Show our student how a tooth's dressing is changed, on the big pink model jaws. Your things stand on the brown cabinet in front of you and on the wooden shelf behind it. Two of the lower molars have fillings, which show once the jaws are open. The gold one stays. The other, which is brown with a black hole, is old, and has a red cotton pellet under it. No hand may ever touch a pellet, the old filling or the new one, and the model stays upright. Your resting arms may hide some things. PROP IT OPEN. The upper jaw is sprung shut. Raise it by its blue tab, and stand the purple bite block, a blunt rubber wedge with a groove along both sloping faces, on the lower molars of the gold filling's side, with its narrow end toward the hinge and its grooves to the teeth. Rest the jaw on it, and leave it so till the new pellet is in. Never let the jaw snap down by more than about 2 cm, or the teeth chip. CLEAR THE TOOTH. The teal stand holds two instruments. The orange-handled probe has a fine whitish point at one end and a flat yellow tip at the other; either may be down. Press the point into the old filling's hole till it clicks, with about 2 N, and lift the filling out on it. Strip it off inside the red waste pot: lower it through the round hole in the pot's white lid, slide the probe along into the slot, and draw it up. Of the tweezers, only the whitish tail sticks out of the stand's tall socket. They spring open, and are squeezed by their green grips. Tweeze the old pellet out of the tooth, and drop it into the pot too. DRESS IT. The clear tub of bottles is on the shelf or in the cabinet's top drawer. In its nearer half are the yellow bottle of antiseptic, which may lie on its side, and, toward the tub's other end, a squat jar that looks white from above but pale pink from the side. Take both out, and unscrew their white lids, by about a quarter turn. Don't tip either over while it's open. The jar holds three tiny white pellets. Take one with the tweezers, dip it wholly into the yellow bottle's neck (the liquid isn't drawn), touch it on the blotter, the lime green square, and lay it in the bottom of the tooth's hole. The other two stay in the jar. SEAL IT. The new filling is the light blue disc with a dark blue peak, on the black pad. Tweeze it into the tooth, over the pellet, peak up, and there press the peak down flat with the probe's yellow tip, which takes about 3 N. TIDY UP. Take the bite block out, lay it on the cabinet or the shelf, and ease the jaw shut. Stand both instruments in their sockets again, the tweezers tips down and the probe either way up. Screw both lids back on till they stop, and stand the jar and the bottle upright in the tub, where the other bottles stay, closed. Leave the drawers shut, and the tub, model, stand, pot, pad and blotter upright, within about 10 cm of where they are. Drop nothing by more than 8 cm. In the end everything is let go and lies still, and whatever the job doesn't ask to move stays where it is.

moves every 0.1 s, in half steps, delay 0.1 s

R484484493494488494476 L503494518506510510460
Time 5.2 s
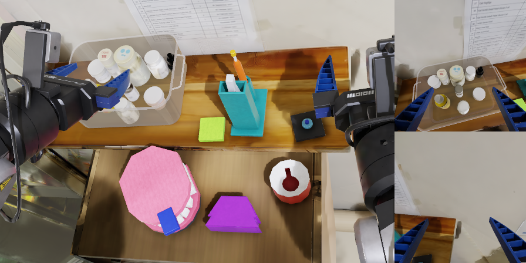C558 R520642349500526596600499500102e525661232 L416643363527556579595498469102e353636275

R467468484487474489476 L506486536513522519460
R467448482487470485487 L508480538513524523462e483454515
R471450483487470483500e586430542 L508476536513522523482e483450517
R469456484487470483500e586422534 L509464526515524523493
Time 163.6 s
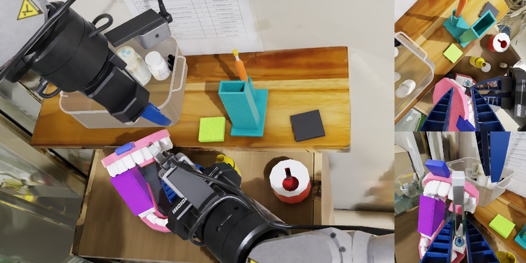C558 R441661323435533568572499570017e545604267 L443644336531595497563477426030e379577292

hold
R498502502498498500514
hold
R502498502500500500494
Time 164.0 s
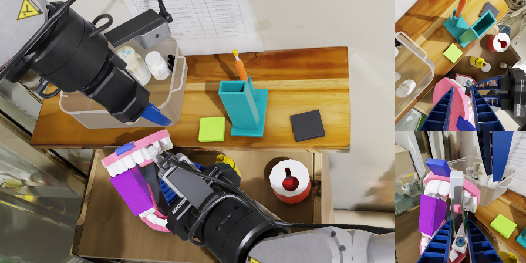C558 R440662323434534567571499570026e545604267 L443644336531595497563477426030e379577292

R500498500500500500487
R500498500500500500492
hold
hold
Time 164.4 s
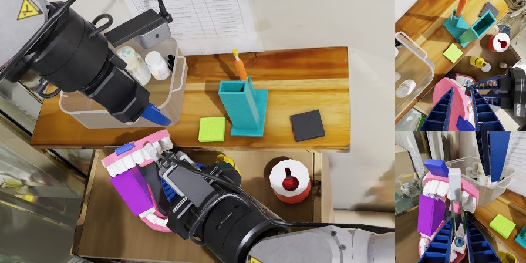C558 R440662323434534567571499570019e545603267 L443644336531595497563477426030e379577292

hold
R500500500500500500507
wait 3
R500486500
R500472500
R498464500
R498462502
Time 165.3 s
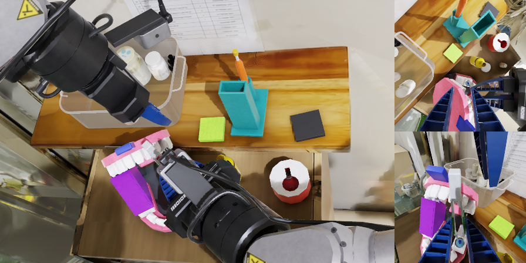C558 R441659323434535567571500570019e546601267 L443644336531595497563477426030e379577292

R498474502
R498488500
hold
hold
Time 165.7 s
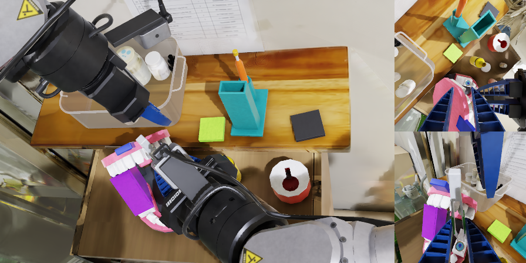C558 R440655323434534567571499570019e546598266 L443644336531595497563477426030e378577292

hold
R526490497498508506500 L508472502508502494500
R552482491495516512500 L518442503517504487500
R562484489491518514500 L522430503521502483500
R559464513489522517500 L526420501525504481500
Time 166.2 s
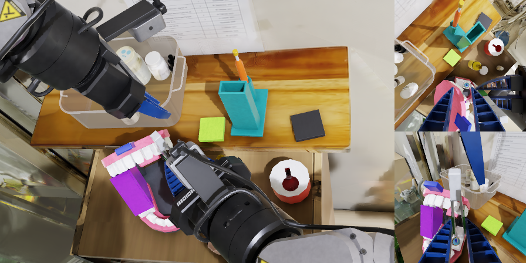C558 R447652322437532571576505565019e550597262 L445637337536593504561479423030e375574289

R560444539489526521500 L526408499529504479500
R539442558495522516500 L526414497527504481500
R519460565495516512500 L520432497523504483500e463500484
R509468564497514512500 L518444497519504485500e470510491
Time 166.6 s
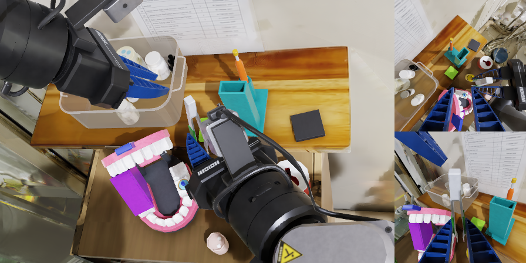C558 R457644330446531578584520551019e555593257 L451621336549585519556486418030e367569284

R506478542498510506500 L510466498511502489500
R501492516 L514470497515502487500
R498496504 L518468497521502485500
L516472495519502487500
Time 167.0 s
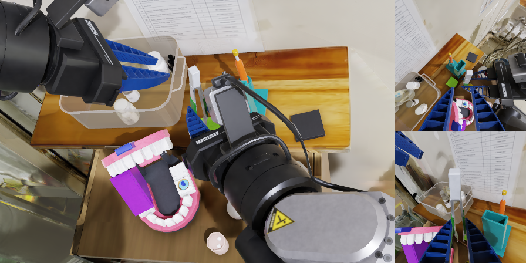C558 R458641337449530580586524545019e553591259 L454613336557577529553491416030e361571282

L512496495513502489500e476518495
L508512496512502491500e476524497
L504520496508502494500
L504514496508502494500
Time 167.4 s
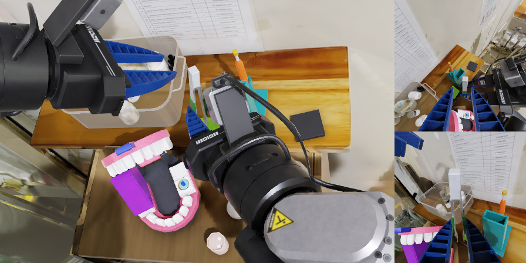C558 R458641337449530580586524545019e553591259 L457612335563569535552496414030e356573280

L504512498508502494500
L502516498506500496500
L502518498506500496500
L502514498
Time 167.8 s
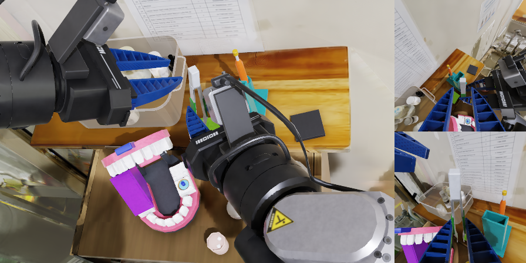C558 R458641337449530580586524545019e553591259 L458614335567564538550499414030e354575279

L500510500
hold
hold
hold
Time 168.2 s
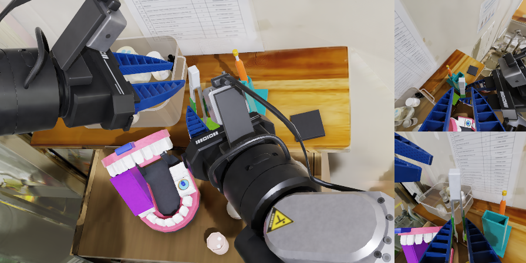C558 R458641337449530580586524545019e553591259 L458616335567563539550500414030e353575279

L508510506500502498500
L515518511
L513520511498502498500
L508510506
L506508506
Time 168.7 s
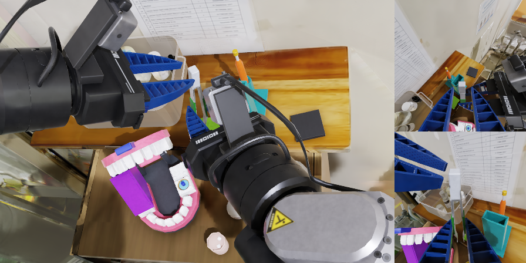C558 R458641337449530580586524545019e553591259 L461618336569562538549499413030e355577281

L508510506
L510512505
L510510505
L508510506
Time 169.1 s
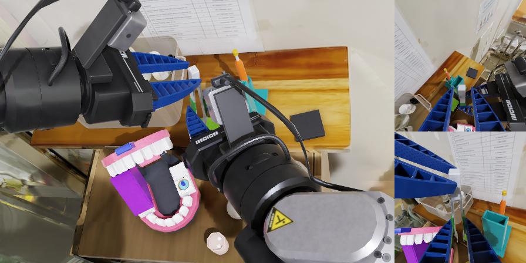C558 R458641337449530580586524545019e553591259 L463620337569562537549498413030e356577282

L506508506
L504504504
hold
hold
